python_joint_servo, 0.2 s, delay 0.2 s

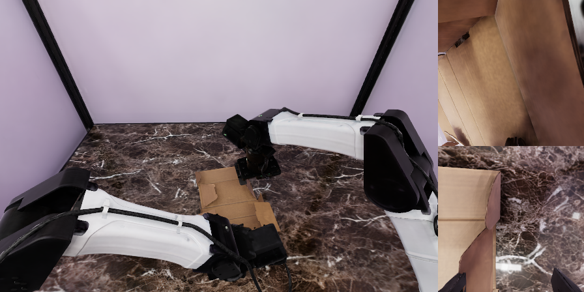R joints 47 131 110 -61 17 30, 380 -111 49, 29 -12 -95, 18 -97 17, 74. L joints -77 127 87 -33 -34 31, 194 -36 14, 59 -12 -79, -77 19 -61, 0. Camera -87 1 580, 76 0 -65, 0 -100 -1
right.servo_j([0.824, 2.284, 1.917, -1.067, 0.293, 0.521])
right.gripper.move(0.074)
left.servo_j([-1.351, 2.211, 1.515, -0.572, -0.594, 0.547])
left.gripper.move(0.000)

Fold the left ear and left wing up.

right.servo_j([0.778, 2.221, 1.798, -0.961, 0.205, 0.494])
right.gripper.move(0.061)
left.servo_j([-1.344, 2.224, 1.522, -0.576, -0.587, 0.546])
